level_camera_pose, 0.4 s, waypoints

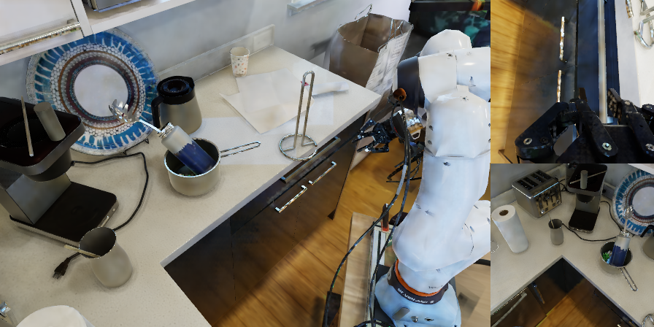R 417 842 896, -78 63 0, -53 -65 54, 35. Camera 824, 0 72 69, 100 0 0
R604710474422563500447435554035

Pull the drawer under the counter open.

R601723485404522517482404519035
